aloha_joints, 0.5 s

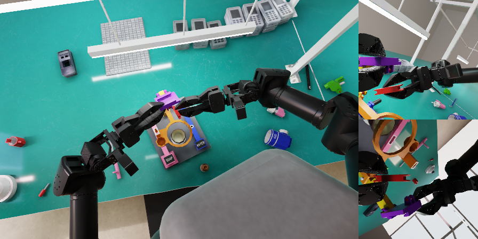R joints -49 -38 79 -61 -3 -62 21, 397 5 160, -2 98 -19, 66 15 73, 12. L joints 11 23 2 -108 -26 -44 -41, 394 61 235, 45 -88 -12, -45 -11 -89, 16. Camera 168 51 861, 27 -6 -96, -21 -98 0
[0.188, 0.396, 0.035, -1.880, -0.458, -0.765, -0.718, 0.17, -0.862, -0.671, 1.373, -1.067, -0.054, -1.082, 0.373, 0.13]

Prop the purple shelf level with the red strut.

[0.188, 0.396, 0.035, -1.880, -0.458, -0.765, -0.718, 0.00, -0.867, -0.609, 1.395, -1.033, -0.145, -1.078, 0.430, 0.00]
